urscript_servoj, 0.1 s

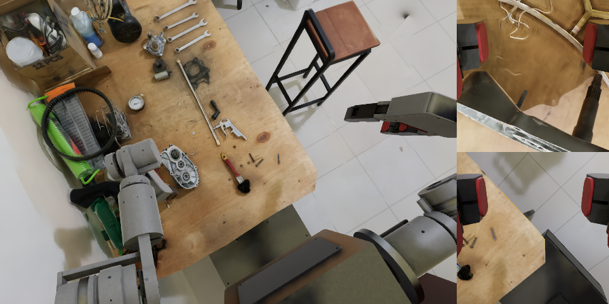R joints 82 40 129 116 125 -82 -90, 286 -453 300, 28 -1 -96, -68 -70 -19, 106. L joints -41 115 93 -65 159 66 -110, 476 225 26, 0 0 -100, 99 16 0, 106. Camera 292 40 1056, 15 -9 -98, -49 -87 1
servoj([1.4275, 0.6969, 2.2586, 2.0160, 2.1838, -1.4346, -1.5730]) # right
rq_move(0) # right
servoj([-0.7242, 2.0117, 1.6276, -1.1375, 2.7760, 1.1479, -1.9170]) # left
rq_move(0) # left

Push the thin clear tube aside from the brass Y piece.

servoj([-0.7373, 2.0162, 1.6304, -1.1363, 2.7718, 1.1645, -1.8965]) # left
rq_move(2) # left
